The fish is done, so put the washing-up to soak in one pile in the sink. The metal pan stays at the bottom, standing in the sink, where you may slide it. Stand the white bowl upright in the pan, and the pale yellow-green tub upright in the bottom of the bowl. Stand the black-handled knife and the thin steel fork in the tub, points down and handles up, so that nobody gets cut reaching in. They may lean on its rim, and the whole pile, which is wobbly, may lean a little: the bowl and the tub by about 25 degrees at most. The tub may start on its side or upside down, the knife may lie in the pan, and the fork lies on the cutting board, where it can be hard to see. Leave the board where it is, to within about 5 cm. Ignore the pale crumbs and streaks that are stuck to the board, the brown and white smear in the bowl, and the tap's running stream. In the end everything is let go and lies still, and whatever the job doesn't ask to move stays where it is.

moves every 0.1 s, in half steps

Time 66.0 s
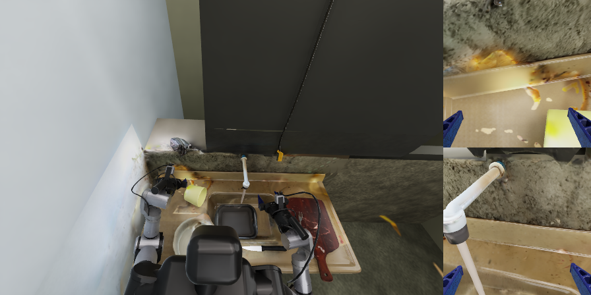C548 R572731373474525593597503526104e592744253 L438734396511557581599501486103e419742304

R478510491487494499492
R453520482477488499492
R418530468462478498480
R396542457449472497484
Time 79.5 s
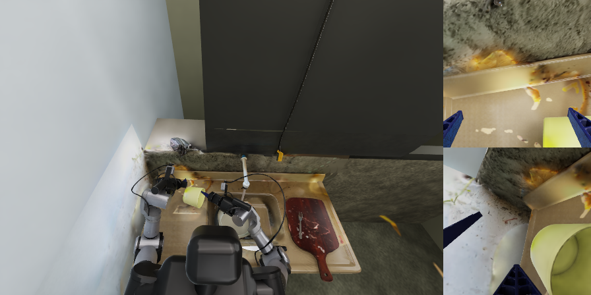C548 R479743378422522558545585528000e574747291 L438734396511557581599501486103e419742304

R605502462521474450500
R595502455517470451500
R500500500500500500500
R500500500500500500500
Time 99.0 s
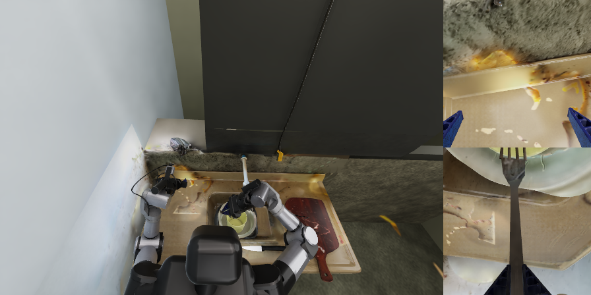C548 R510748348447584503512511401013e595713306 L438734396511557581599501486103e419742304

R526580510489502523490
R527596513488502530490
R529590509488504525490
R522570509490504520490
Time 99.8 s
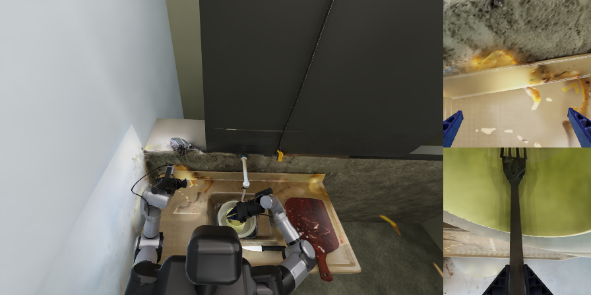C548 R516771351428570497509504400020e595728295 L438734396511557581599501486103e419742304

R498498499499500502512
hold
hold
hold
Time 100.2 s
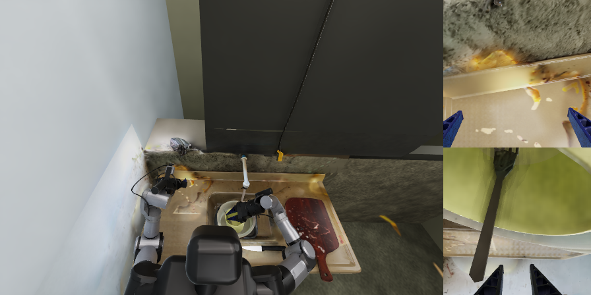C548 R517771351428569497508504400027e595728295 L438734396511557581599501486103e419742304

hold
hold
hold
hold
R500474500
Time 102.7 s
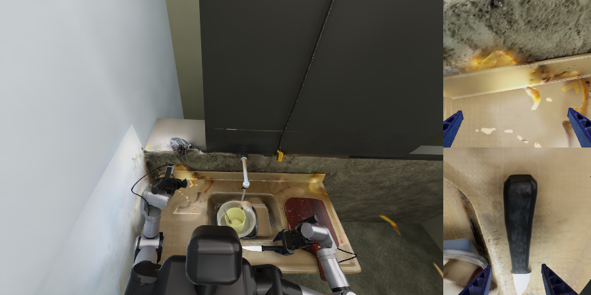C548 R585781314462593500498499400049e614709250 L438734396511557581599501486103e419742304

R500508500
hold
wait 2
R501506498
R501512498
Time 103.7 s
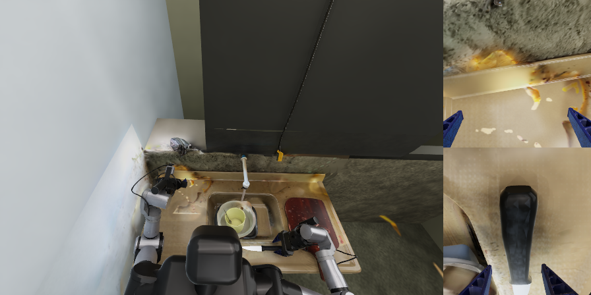C548 R585784313462593501497500400049e614711250 L438734396511557581599501486103e419742304

R500512496
R500514496
R499516497
R501514498
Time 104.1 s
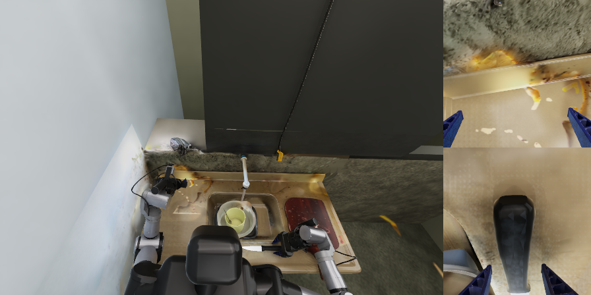C548 R585787313463593501497500400049e613712249 L438734396511557581599501486103e419742304

R500512500
R500512500
R500500500
R500500500
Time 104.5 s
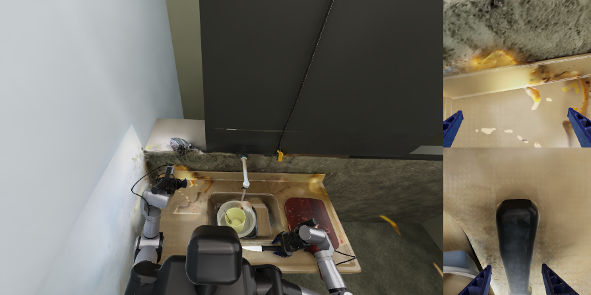C548 R585787313462593501497500400050e613713250 L438734396511557581599501486103e419742304

hold
hold
R501500498500500500460
R501500498500500500460
R500500500500500500464
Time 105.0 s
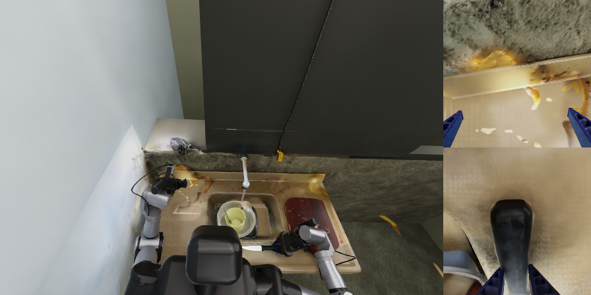C548 R585787313462593501497500400024e613713250 L438734396511557581599501486103e419742304

R500500500500500500476
R500500500500500500476
R500500500500500500476
R500476500
R500450500
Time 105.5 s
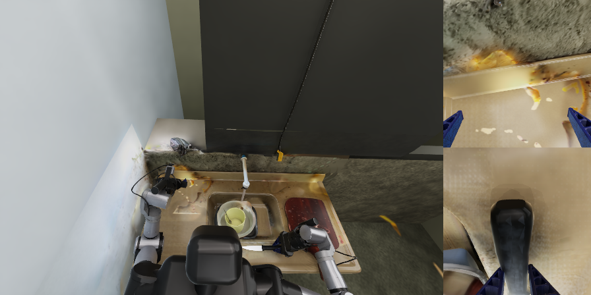C548 R585784313462593501497499400024e614711250 L438734396511557581599501486103e419742304

R487422510496506500490
R476406517489512502490
R452414535478520502490
R434428547468530505490
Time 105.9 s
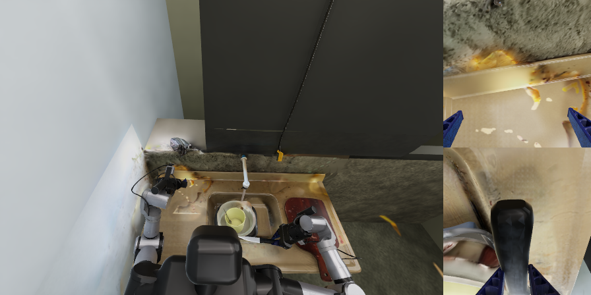C548 R577767318460591493482485403024e616703259 L438734396511557581599501486103e419742304

R427440551464534505490
R423446554460538504490
R428450547461536500490
R432452542465536495490
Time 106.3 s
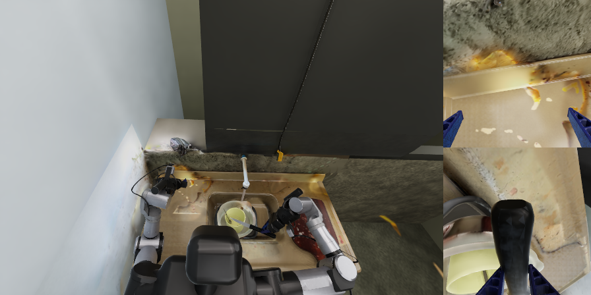C548 R562756328455587479455458421024e614698278 L438734396511557581599501486103e419742304

R441454531466536489490e478482573
R449456521468534483490e476474566
R464464510470532473490
R468468500471528469490
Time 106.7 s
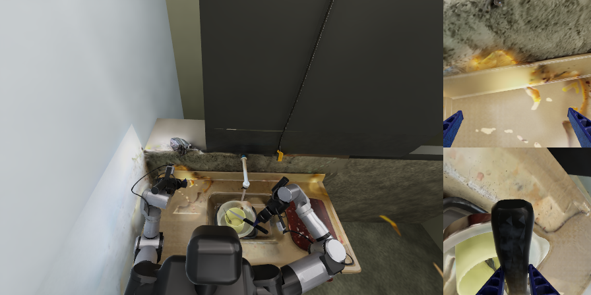C548 R552748331462587469429451449024e609695292 L438734396511557581599501486103e419742304

R474470494471528465490
R480470492470528461490e462460558
R482472491472526461490e461454556
R485472490473524464490
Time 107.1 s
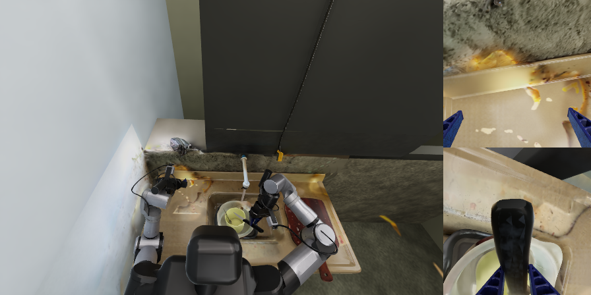C548 R548742329479587456409466477024e602689304 L438734396511557581599501486103e419742304

R487480490480516475490
R491486495488510482490
R497492497495506492490
R498496499
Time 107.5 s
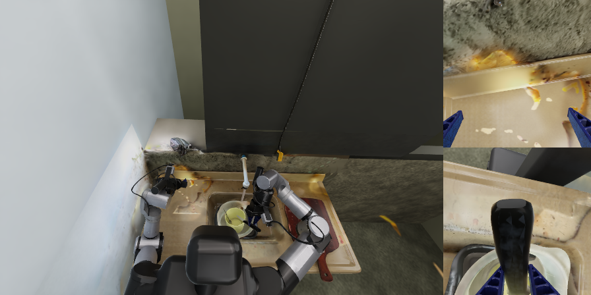C548 R547740328485585450404475485024e597685309 L438734396511557581599501486103e419742304

hold
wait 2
R489520506496508499490
R480542514494516498490
R471564519492524499490
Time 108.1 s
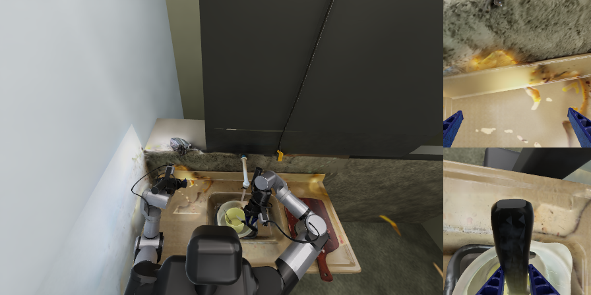C548 R543745330481584450403475494024e596687310 L438734396511557581599501486103e419742304

R468574522490528498490e483514517
R468578522488528498490e479514520
R470574523489528496490
R474558518493522497490
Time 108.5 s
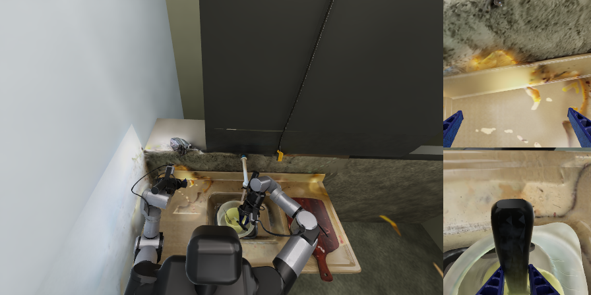C548 R536760335472581448404476515024e592691314 L438734396511557581599501486103e419742304

R482546512494516498490
R487532510496512499490
R492526505496510499490
R496514505498506499518e493492506
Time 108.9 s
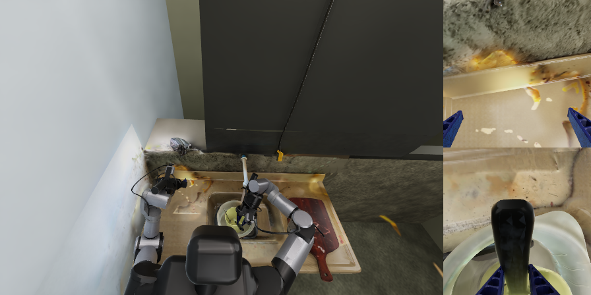C548 R533767336468580448405478524026e590695315 L438734396511557581599501486103e419742304

R499506502500500500518e494486504
R503502503501500498514
hold
hold
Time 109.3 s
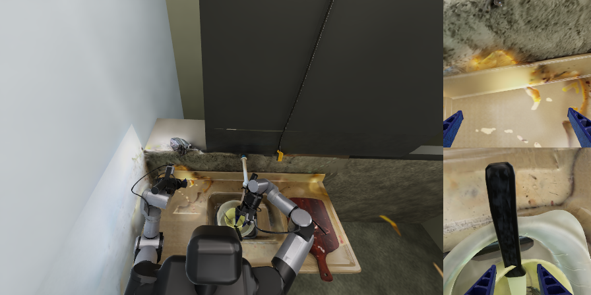C548 R534767337469580449405478524041e589693315 L438734396511557581599501486103e419742304

hold
hold
R512476502
R525452503
R554436506501508503500
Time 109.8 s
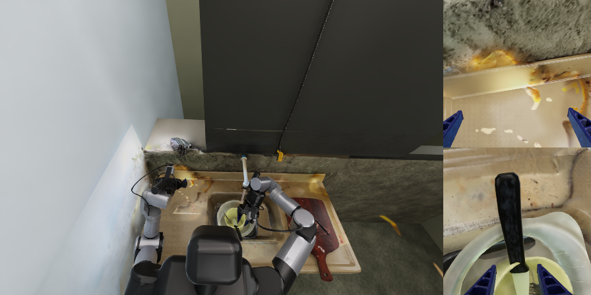C548 R538761337468579448406478525041e592690313 L438734396511557581599501486103e419742304

R577432502500514506500
R605454494497524507500
R618476488496532511500
R624486484495534513500
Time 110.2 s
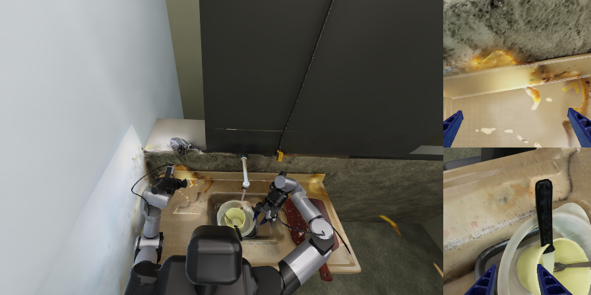C548 R560752335453575454414472542041e603685302 L438734396511557581599501486103e419742304

R618484484496534511500e536482447
R589488487495526507500e519486467
R566494491496518505500
R529498496499508504500
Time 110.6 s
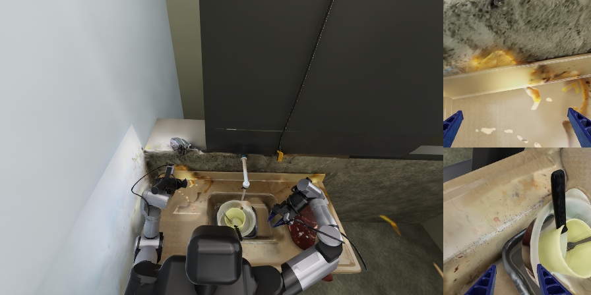C548 R576749334441571461424468556041e607683295 L438734396511557581599501486103e419742304

R511502498
hold
hold
hold
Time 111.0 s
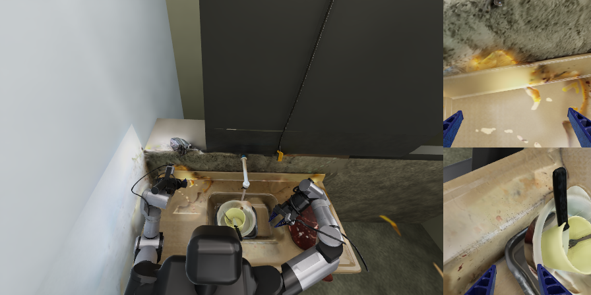C548 R577749333441571462424468557041e607683295 L438734396511557581599501486103e419742304

hold
hold
hold
hold
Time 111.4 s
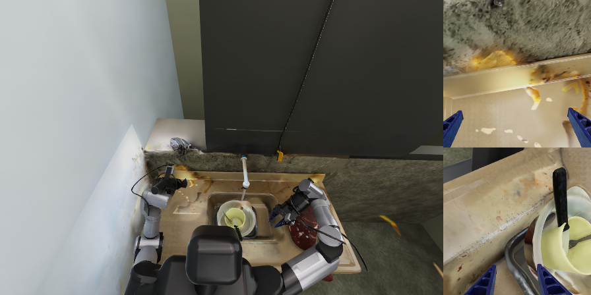C548 R577749333441571462424468557041e607683295 L438734396511557581599501486103e419742304

hold
hold
hold
hold
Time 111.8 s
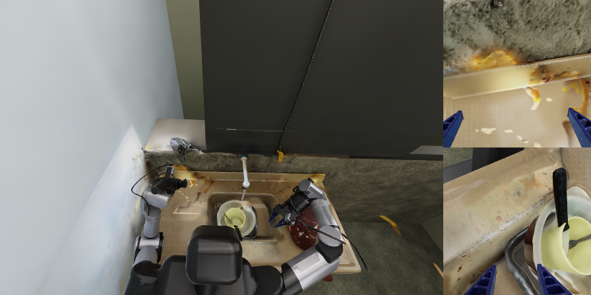C548 R577749333441571461424468557041e607683295 L438734396511557581599501486103e419742304

done
